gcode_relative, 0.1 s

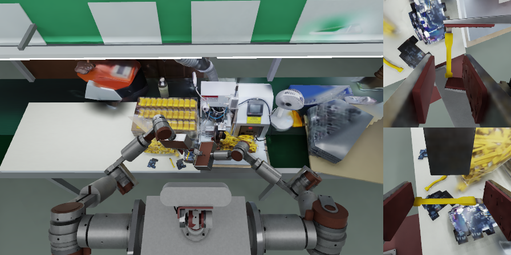R 437 42 101, 22 82 -53, 97 -26 -1, 65. L 445 64 132, -10 -35 -93, -24 -90 36, 23. Camera -91 -1 1302, 51 2 -86, 1 -100 -2

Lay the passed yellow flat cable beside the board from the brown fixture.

T1 G91 G1 X0.5 Y-1.0 Z-0.3 A0.0 B0.0 C0.0 S55.3
T2 G91 G1 X0.0 Y0.0 Z0.0 A0.0 B0.0 C0.0 S23.7
